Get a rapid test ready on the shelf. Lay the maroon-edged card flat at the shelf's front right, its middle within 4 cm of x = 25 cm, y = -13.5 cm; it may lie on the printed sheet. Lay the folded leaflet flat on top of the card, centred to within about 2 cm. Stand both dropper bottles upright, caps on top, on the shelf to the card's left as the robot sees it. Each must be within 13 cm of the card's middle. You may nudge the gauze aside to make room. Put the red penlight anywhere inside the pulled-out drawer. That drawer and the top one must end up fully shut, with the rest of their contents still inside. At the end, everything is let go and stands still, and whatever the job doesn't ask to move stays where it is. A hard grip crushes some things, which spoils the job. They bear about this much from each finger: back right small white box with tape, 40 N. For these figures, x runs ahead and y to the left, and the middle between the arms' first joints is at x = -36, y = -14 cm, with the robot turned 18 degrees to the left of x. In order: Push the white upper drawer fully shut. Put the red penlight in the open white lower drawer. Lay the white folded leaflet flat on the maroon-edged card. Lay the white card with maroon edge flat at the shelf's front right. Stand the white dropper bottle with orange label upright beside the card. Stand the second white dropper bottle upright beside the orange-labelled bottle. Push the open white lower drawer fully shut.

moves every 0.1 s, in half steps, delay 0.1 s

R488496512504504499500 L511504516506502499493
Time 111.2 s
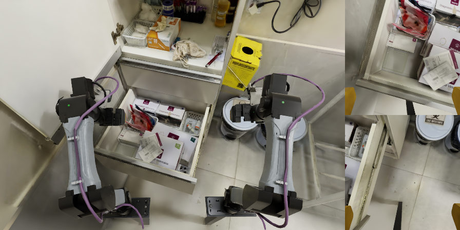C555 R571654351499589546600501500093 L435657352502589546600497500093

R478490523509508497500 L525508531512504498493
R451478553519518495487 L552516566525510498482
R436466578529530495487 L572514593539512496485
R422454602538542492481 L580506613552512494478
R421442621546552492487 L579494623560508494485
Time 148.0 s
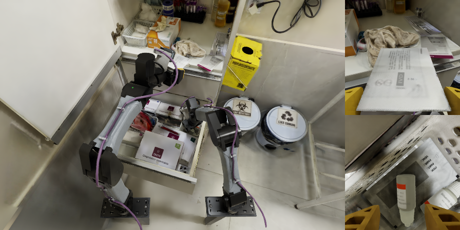C555 R522745396488595528584495554038 L499634403554525580583499444076

R494484523508500503500 L500508500
R492486521508500501500
R492486521508500501500
R493488517
R496492512
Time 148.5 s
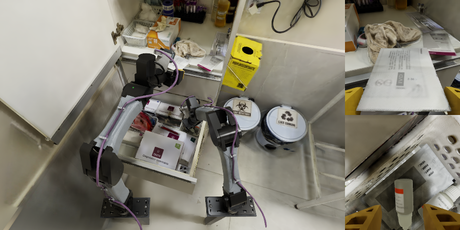C555 R522744398487594531584494554036 L499636403553527580583498445076

R497498504
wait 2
R499490496 L488498500
R497480491 L474498498502504500500
R492450485502502500500 L446494497502510500500
R488420478504506501500 L422492491502516500500
R483370481514516502495 L419492486502518500500
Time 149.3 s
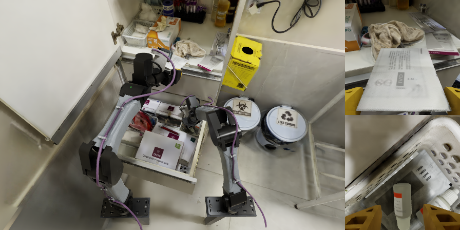C555 R522743399486594532584494554036 L495636404553527580584497445076

R477328482525524506495 L437488475502524502500
R483308483533534508494 L469486466504524503500
R497314483535540508494 L484482463504524501500
R519330485533546508494 L498476465506520501500
R535342486533548508494 L501474470508516501500
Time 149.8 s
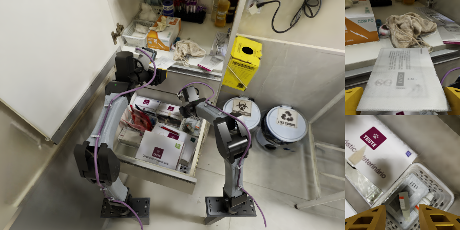C555 R516711401486584553590489541027 L483638405557529576581495441076

R545342487535550508494 L501474472508512501500
R548334490539550509494 L500472474510510502500
R552324493543550509494 L500472476510508502500
R553314497547550512494 L498472475510508502500
R555302499549550512494 L498474477508506501500
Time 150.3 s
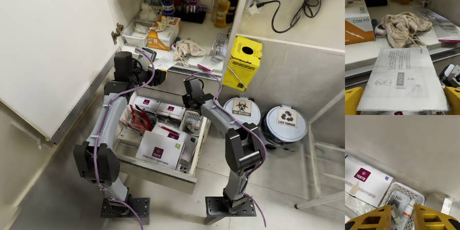C555 R523685403499569572598487514016 L483637404560529575579495438076

R558298495551550513495 L497484483506504501500
R557300489549548512495 L499498492
R558304481547546512495 L500510500
R559338502539538511495 L501514506
R559370522531532509500 L499510506
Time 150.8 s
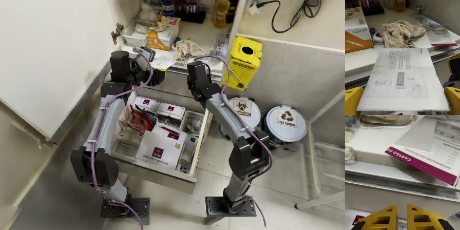C555 R530656407514549586599493489004 L483633401562526574577499436076

R560422551519524505500 L499508506
R562476579508518501500 L499508506
R560518591496512499500 L499508506
R547526593494506499500 L499508506
R532508574 L499508506
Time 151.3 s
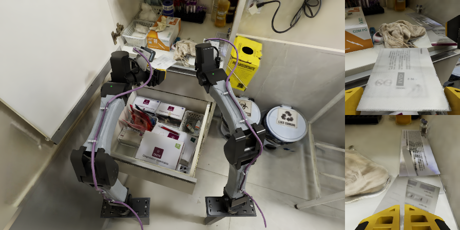C555 R540641422525536590596500473000 L483633401562526574577498436076

R523496559 L499508506
R515492533 L499508506
R509496520 L499508504
R505502505 L499508504
L499508504
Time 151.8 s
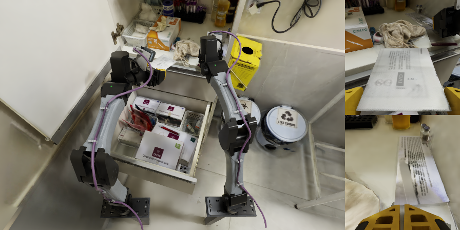C555 R544641434525536590596500473000 L483633401562526574577498436076

R503502496 L499504504
R503500496 L499504504
R505500497 L499502504
R505500497
R504500499
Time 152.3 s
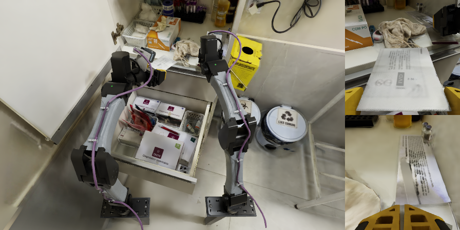C555 R544641434524537590597500474000 L483634401562527574577498436076

hold
hold
R498496498
R500496498
R500496498
R500496498
R500496498
R500496498
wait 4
R506502515
R513508533500498500500
R519512546
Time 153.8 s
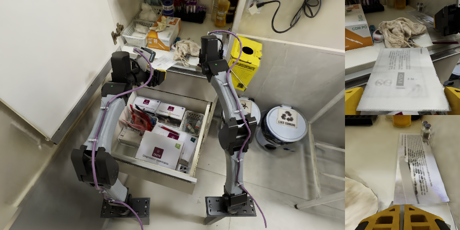C555 R545641434524537590597500474000 L483635402562527574577498436076

R520530552494498499500
R514542539490496498500
R505548529486496498500
R502544523486496500500
R499532518490496500500
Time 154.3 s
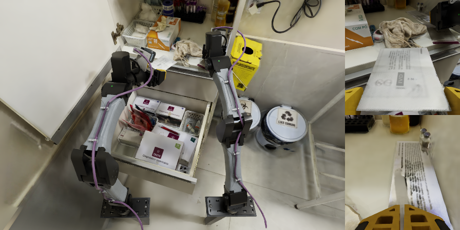C555 R549641442523536590597501475000 L483634402562527574577498436076

R502542512488498500500
R504550511484498499500
R502544511486500500500
R502542512488500500500
R500540510490500498500
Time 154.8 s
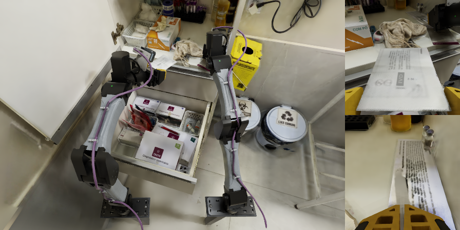C555 R549643443522538590597501476000 L483634402562526574577498436076

R500540510490500498500
R500540510490500500500
R500534510492500501500
R501530508494500501500
R501526508
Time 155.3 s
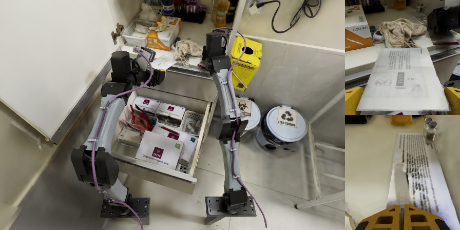C555 R549646444522540589597500476000 L483634402562526574577498436076

R501524508
R501524508
R501524506
R501518504
R500510502
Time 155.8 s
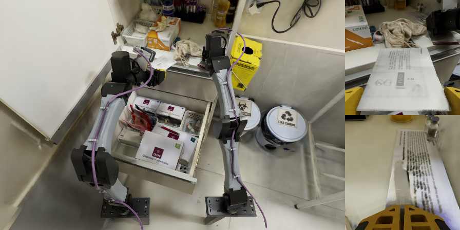C555 R549648444522541589597500476000 L483634402562526574577498436076

R500510502
R500510500
R500510500
R500510500
R500510500
R500510500
R500510500
R500510500
R500508500
R500508500
R500508500
R500508500
R500508500
R500508500
R500508500
R500508500
R500508500
R500508500
R500508500
R499508496
R497508491
R496508487
R495508481
R492502476496500499500
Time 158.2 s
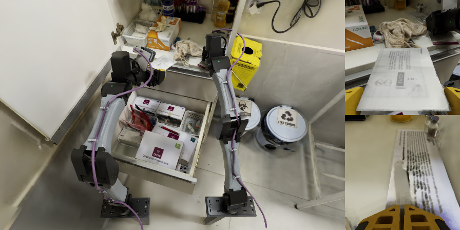C555 R549648444522540589597501476000 L483634402562526574577498436076

R490506476494500499500
R488506474492500499500
R489506468492500499500
R491506468490500498500
R493508470490500498500
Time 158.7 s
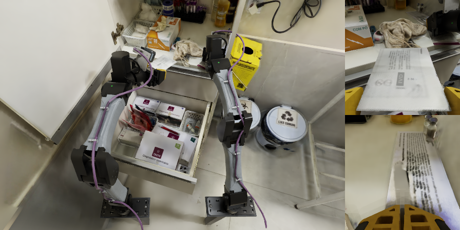C555 R549648444521538590597502476000 L483634402562526574577498436076

R494508473490500498500
R494508473490500498500
R494508473488500498500
R494508473488502498500
R494508473488502498500
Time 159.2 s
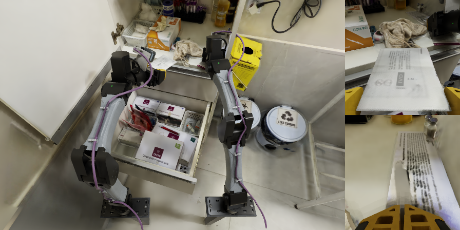C555 R549648443521538590597502476000 L483634402562526574577498436076

R494508473488500498500
R495506471486500498500
R493506470484500497500
R493506468484502499500
R493504468484502499500
R494502475486502500500
R496500477486502498500
R495500479488502498500
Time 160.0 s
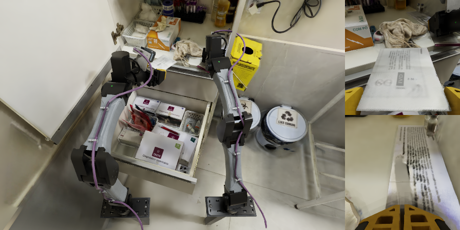C555 R548648441520543588597502477000 L483634402562526574577498436076

R495502479490502496500
R495502479492500497500
R497500481494500497500
R495500481494500497500
R497500481494500497500
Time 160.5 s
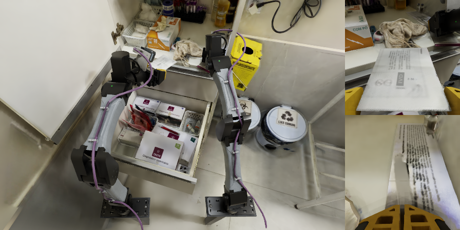C555 R548648441520545587597502476000 L483634402562526574577498436076

R497500481494500497500
R497500481494500497500
R495500481492500497500
R497500481492500497500
R495498479492502497500
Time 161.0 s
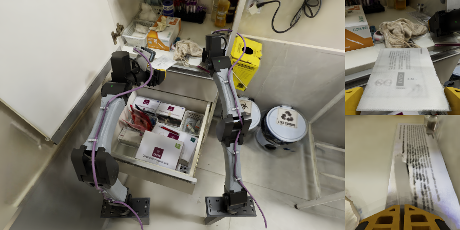C555 R548648441520545587597502476000 L483634402562526574577498436076

R495500479492502497500
R493498479492502497500
R493498479492502497500
R493498479492502497500
R493498483492502497500
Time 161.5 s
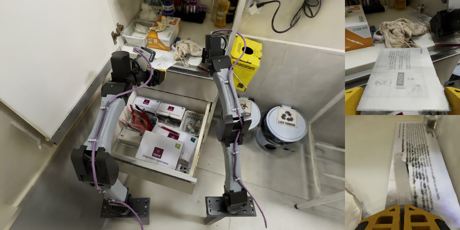C555 R548648439520547586597501476000 L483634402562526574577498436076

R494498485494502499500
R492498485494504499500
R492500485494504497500
R494496487
R494496489
